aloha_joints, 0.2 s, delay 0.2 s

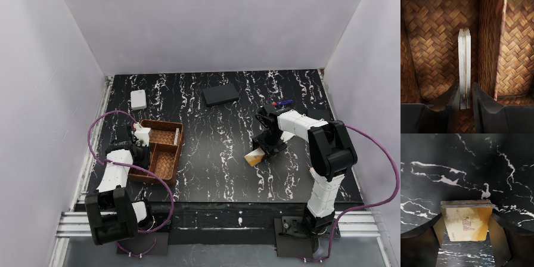R joints 21 110 69 -50 -1 78, 297 -151 13, 0 0 -100, -83 -55 0, 54. L joints 13 66 37 -39 13 16, 215 324 54, 39 -16 -91, -12 -99 12, 16. Camera -176 64 966, 51 4 -86, 4 -100 -3
[0.232, 1.158, 0.644, -0.686, 0.236, 0.286, 0.17, 0.375, 1.922, 1.212, -0.865, -0.015, 1.356, 0.59]

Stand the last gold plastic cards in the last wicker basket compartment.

[0.279, 1.187, 0.686, -0.747, 0.338, 0.310, 0.17, 0.377, 1.907, 1.257, -0.935, -0.009, 1.356, 0.44]
